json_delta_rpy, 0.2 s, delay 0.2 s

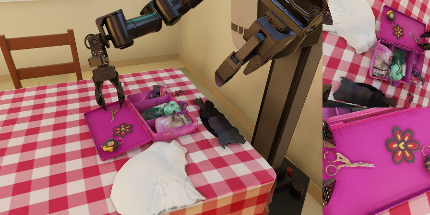R 526 -175 31, -5 30 -95, 95 -27 -14, 52. L 330 248 297, 13 -49 -86, -97 -26 1, 91. Camera 675 650 546, -33 -78 -53, -92 40 0

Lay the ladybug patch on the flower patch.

{"right": {"position": {"x": -0.1, "y": 0.1, "z": 25.3}, "rotation": {"roll": -0.1, "pitch": 0.0, "yaw": 0.3}, "grip": 0.59}, "left": {"grip": 1.00}}
